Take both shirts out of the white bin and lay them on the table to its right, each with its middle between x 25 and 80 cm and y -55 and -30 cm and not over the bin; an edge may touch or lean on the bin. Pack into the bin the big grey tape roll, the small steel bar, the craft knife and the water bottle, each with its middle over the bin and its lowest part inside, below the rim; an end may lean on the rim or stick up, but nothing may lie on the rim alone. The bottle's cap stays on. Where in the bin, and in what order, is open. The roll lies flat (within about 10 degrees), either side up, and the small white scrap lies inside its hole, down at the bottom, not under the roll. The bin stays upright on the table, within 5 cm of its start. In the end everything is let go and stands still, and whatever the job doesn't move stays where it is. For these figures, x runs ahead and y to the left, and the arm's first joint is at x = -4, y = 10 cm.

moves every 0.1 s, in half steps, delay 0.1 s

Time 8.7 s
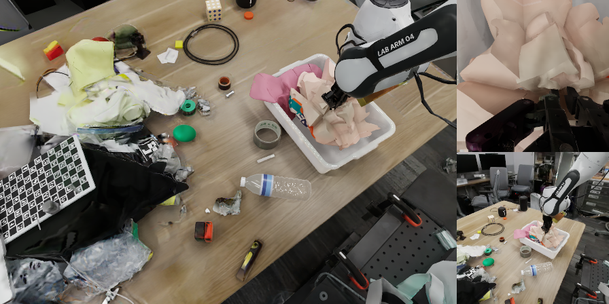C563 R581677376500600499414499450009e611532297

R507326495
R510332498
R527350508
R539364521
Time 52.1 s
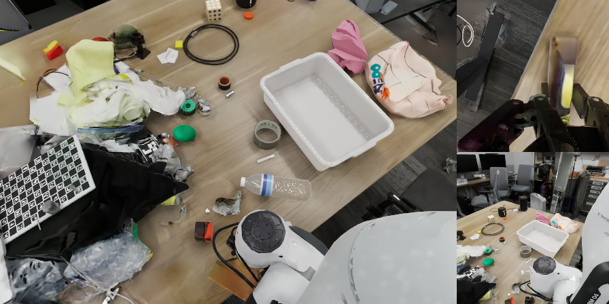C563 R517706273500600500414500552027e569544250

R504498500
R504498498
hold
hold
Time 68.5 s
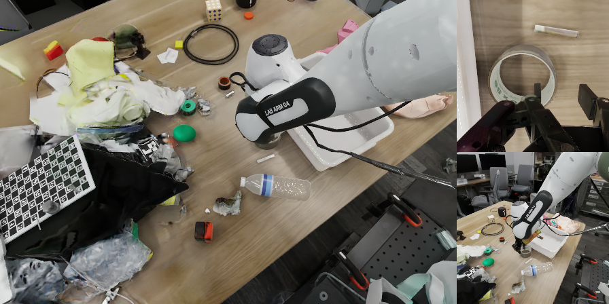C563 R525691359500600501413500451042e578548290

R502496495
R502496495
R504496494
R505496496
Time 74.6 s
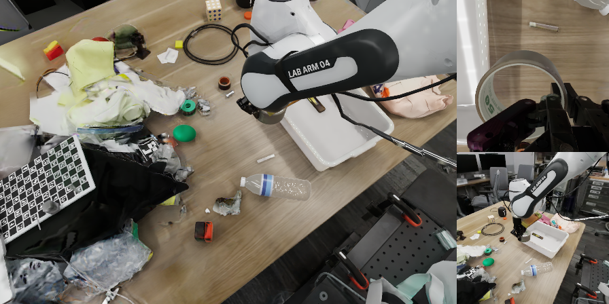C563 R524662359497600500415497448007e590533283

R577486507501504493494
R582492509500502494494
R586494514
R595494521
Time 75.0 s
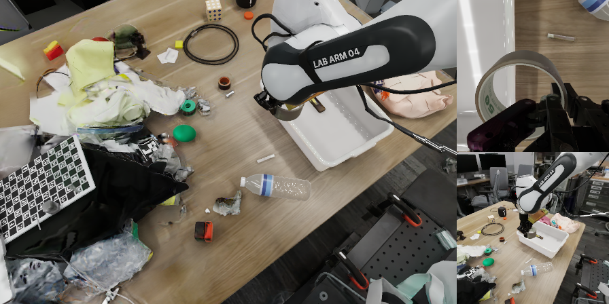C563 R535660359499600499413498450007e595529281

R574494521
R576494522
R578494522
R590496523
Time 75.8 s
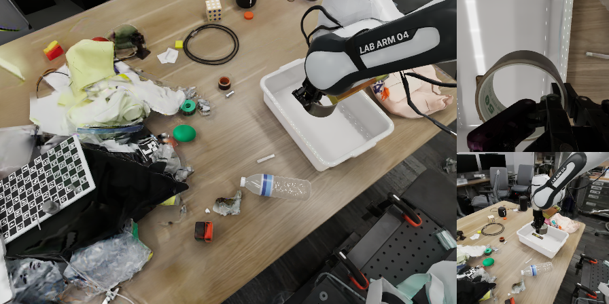C563 R558661363499600498413498450007e604525281

R570504523
R572510522
R573518524
R582526525
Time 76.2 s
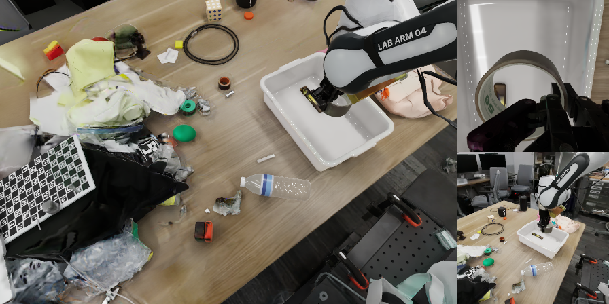C563 R569663364499600498413499450007e607524282

R564520523
R559532523
R555546523
R550554522
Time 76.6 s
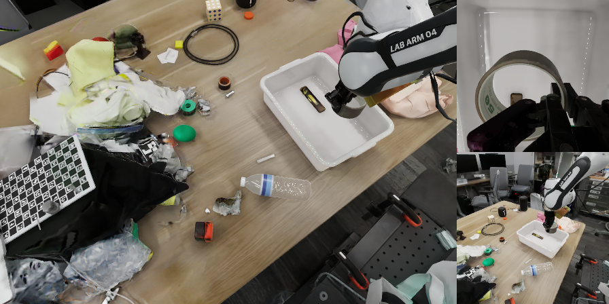C563 R579667365500600499414499449007e609525284

R544574523
R535588522
R523586523
R513584521
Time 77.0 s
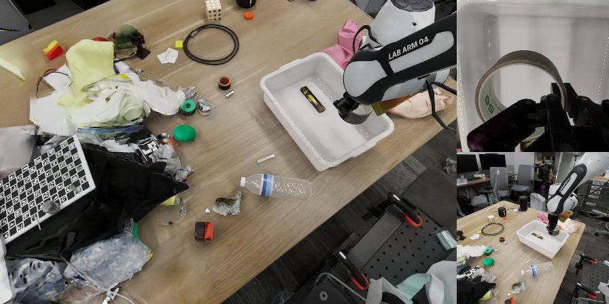C563 R586676365499600499414499449007e607527288

R505578522
R498570522
R497562525
R497558529
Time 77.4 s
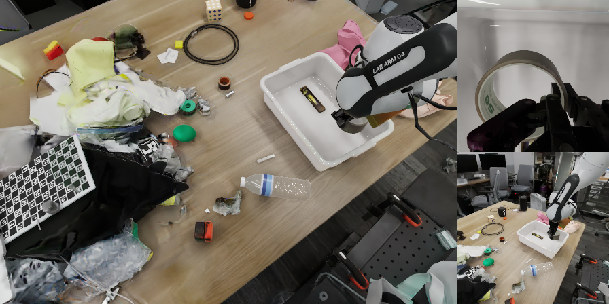C563 R587686364500600499414499449007e604532294

R496554532
R496556532
R496556532
R495546530
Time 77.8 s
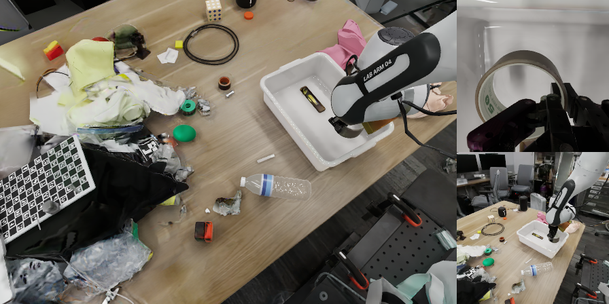C563 R587692364500600499414500449007e602535297

R495542530
R495540530
R495538530
R497530525
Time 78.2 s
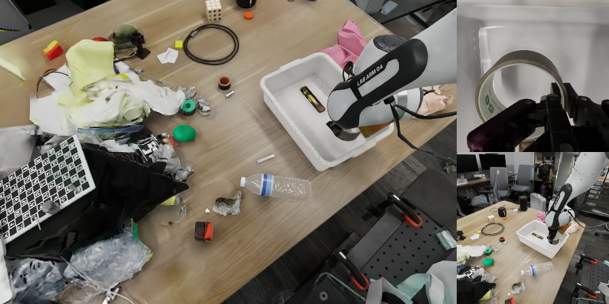C563 R587696364500600499414500449007e600538300

R499524518
R500518515
R501514513
R502514510
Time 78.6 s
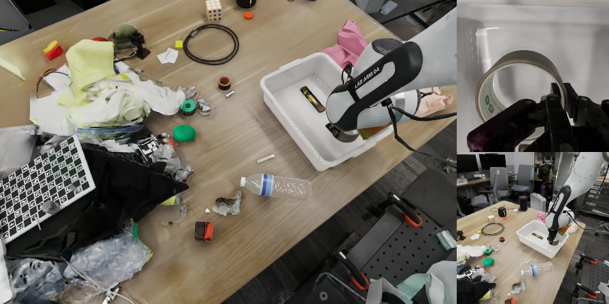C563 R588698364501600499414500449007e600539301

R504512509
R504512509503502501527
R503512512503502501527
R501510513503502501527
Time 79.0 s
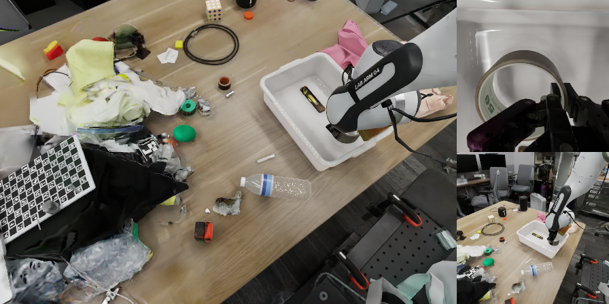C563 R588699363500600499414500449009e600539301

R501510513503502501522
R501510513503502501514
R502510510502500499505
R501510508
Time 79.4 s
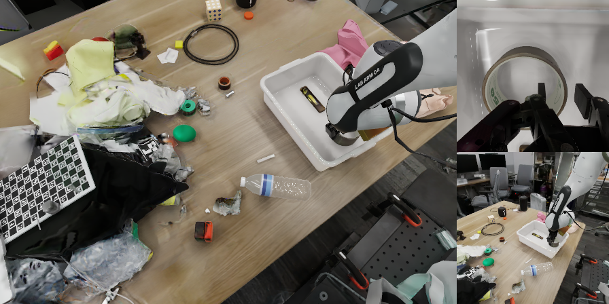C563 R588699364500600500413500450034e600540302

R499508507
R497506508
R497504508
R496502506
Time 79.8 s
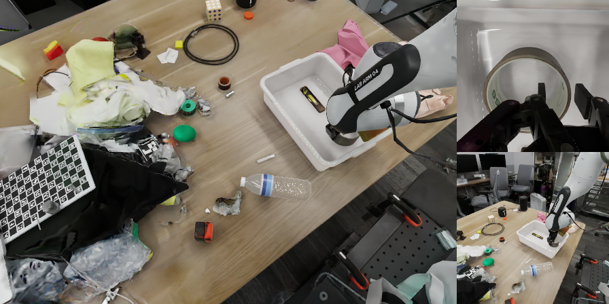C563 R588700364500600500413500450034e600540302

R497500503
hold
hold
hold
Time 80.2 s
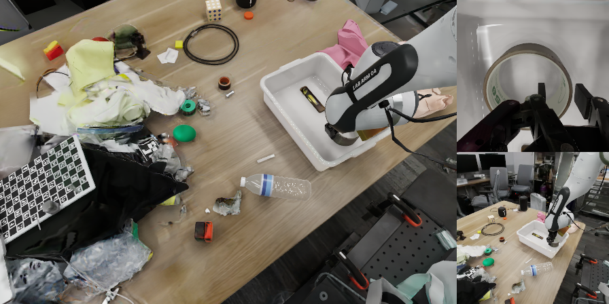C563 R588700365500600501414501450034e599541303

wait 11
R506476493
R508452488
R506412478
R505376465
R490364454
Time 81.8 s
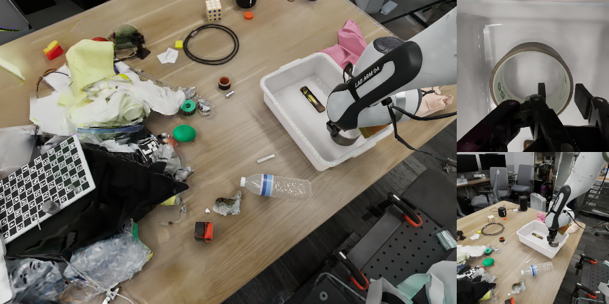C563 R589695365502600501414502449034e600538299

R476366447500500504500
R455394443500484504509
R440420445499468503509
R430452451498458501506
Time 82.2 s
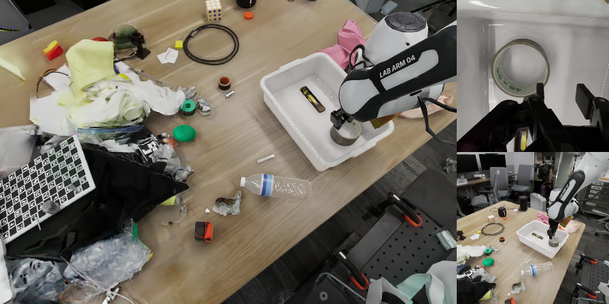C563 R584679361500600501417501445040e605528288

R424472458500452500500
R420486464500446500500
R420492470500444500500
R417494478500444500500
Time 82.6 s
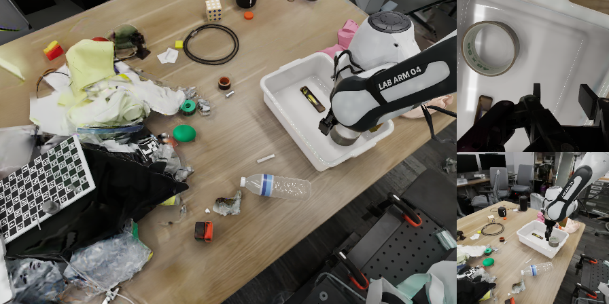C563 R572675355500600500432500427043e606525283

R415496483500444500500
R415502488500442500500
R414510490500442500500
R414518492501442497500
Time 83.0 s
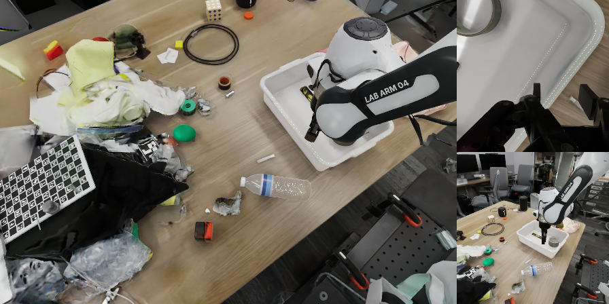C563 R559674350499600500455500411043e603526282

R413526493501442497500
R413534493501442497500
R413540495501444497500
R419550497501444497500
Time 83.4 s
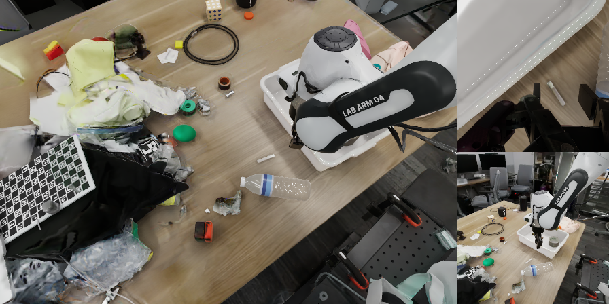C563 R547676347499600500482500402043e598529284

R424558499502444499500
R445548503500458500500
R456552509503462501500
R464552513503464503500
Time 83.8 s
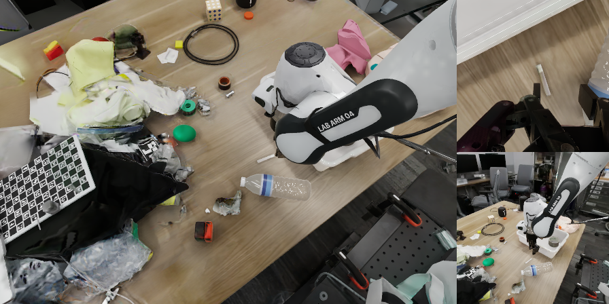C563 R538683344501600499507499400043e592534287

R467552514503464503500
R473542513502474504500
R478538516502478504500
R482534518502480506500
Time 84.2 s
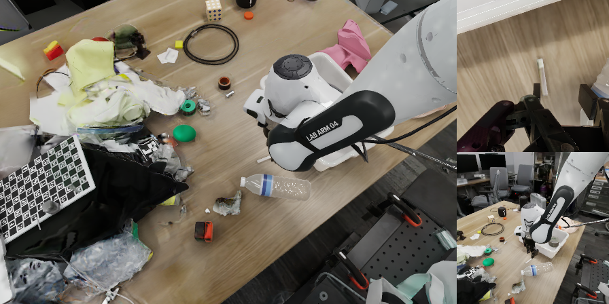C563 R535690343502600499521498402043e589538290

R484530518502480506500
R485528515502482506500
R485526515502484506500
R484526513502484506500
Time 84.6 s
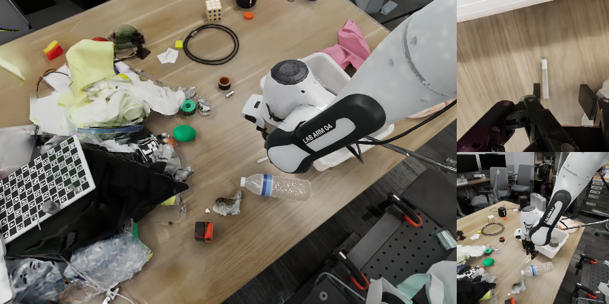C563 R534693344502600499529498404043e587541292

R484526513502484506500
R486524512502486506500
R486516512502490506500
R486510512502494506500
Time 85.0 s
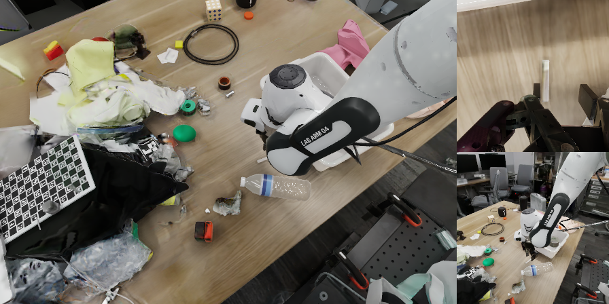C563 R534696344502600499535498406043e586543294

R486506512502496506500
R486504512502496506500
R486504512502496506500
R489504509
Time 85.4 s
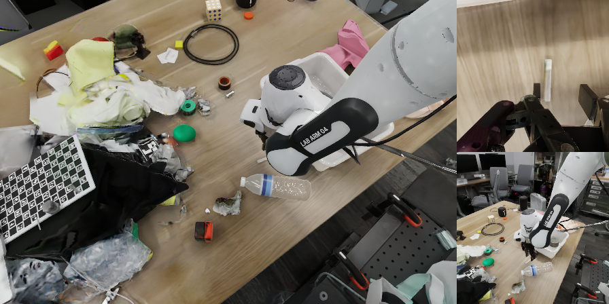C563 R533697345501600499537499407043e586543294

R494504507
R497504503
hold
hold
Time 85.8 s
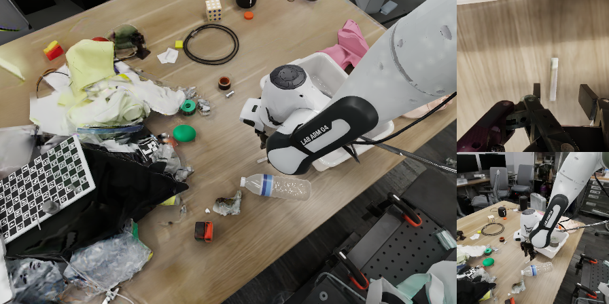C563 R532698346500600500537500407043e586544296

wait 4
R503510501
R504522500
R505524502
R505528502
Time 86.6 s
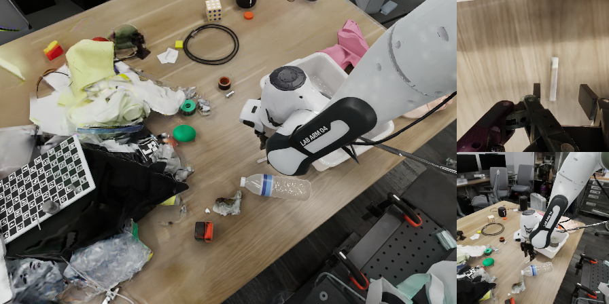C563 R532699345499600500538500407043e586545296

R504526505
R503524507
R503520507
R503518507
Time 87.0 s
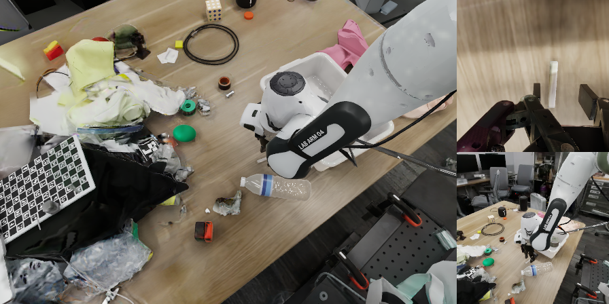C563 R533702345500600499538500407043e585547298

R503520507
R502518506
R502516506
R500510506
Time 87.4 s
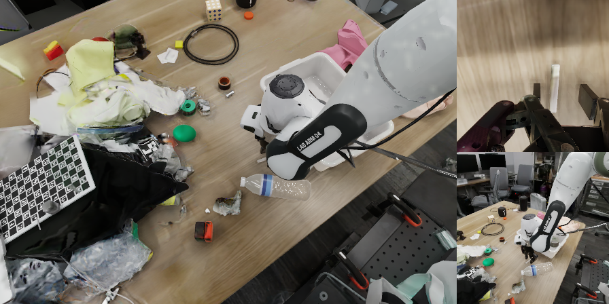C563 R533705345499600499537500407043e584549299

R500506506
R500502506
R502502506
R504502505502500499485
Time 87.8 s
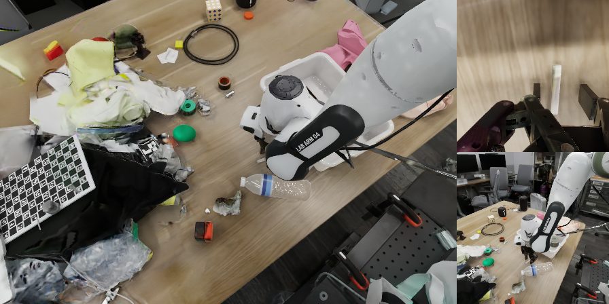C563 R533706346499600499538500407043e584549299

R504502505502500499485
R503502503502500499489
hold
hold
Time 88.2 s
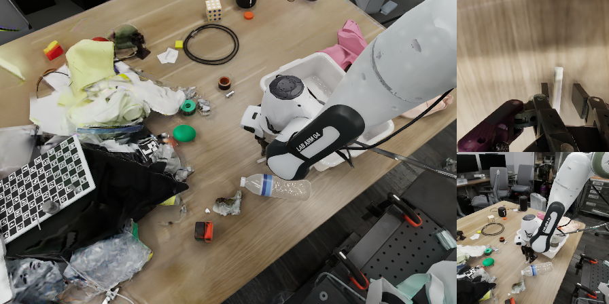C563 R533706346500600500538500407028e584550299

hold
hold
hold
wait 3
R499498498500502500473
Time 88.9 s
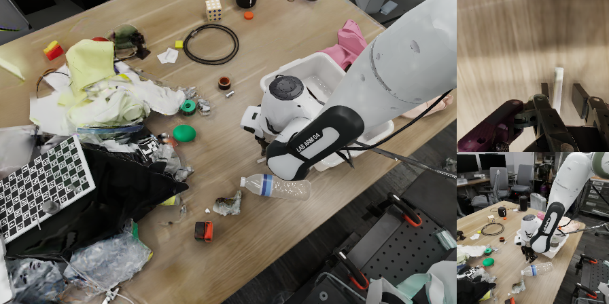C563 R533706346500600500538500408028e583550299

R500498500500502500473
R500498500500502500477
R502500499500502500486
R501500497498502501492
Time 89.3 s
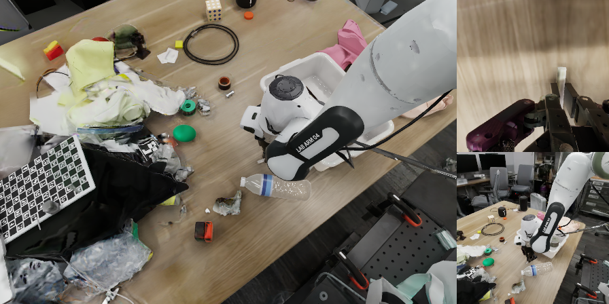C563 R533706346500600501538501408008e583550299

R501500497498502501492
R501500497498500501492
hold
hold
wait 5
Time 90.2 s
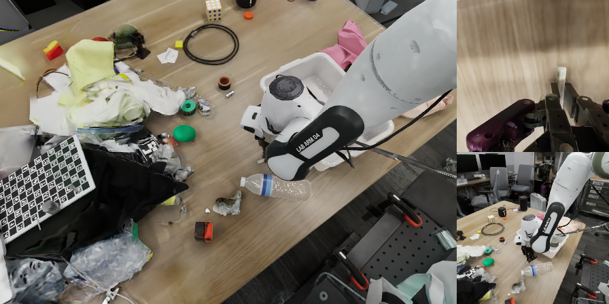C563 R533706346499600500537501407008e583550299

hold
hold
hold
hold
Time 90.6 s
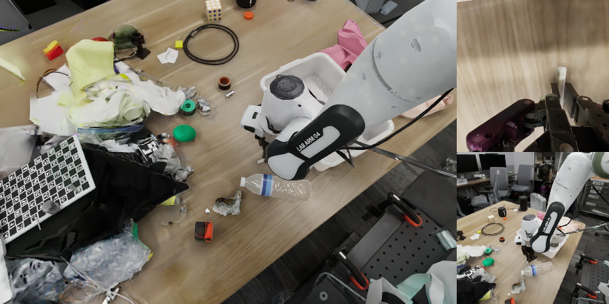C563 R533706346499600500537500407008e584549299

R501476497
R501452497499496498493
R501408497
R504368498499494498493
R511338500502492499493
R519326499502492499493
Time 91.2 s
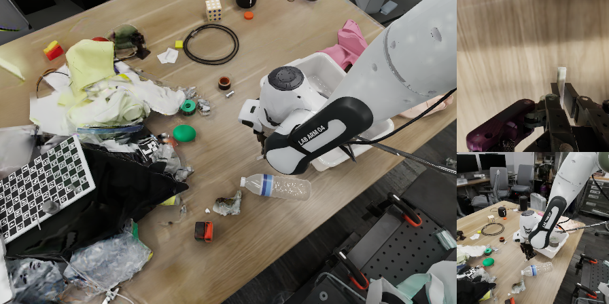C563 R531697347499600500539500408008e587544296

R539344501501492497493
R554366504499492498493
R575404514499492498493
R589434521500494500493
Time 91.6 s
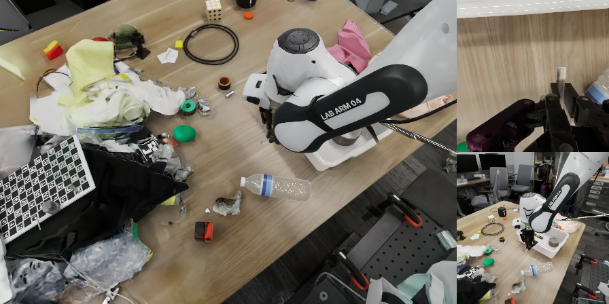C563 R534676349499600500543500410008e597532289

R584458519
R584476519500496500493
R582486520
R586490525500496500493
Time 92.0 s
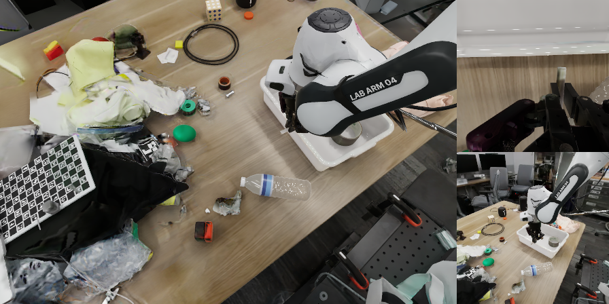C563 R547671353500600500545500411008e604528287

R565490521
R565498525502496504493
R565508527502496504493
R574518532503496503493
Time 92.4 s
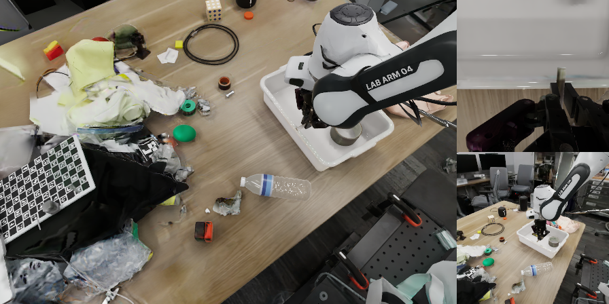C563 R558672357501600499547498412008e608527288

R556514526
R549530525
R542548524503498503493
R542562524
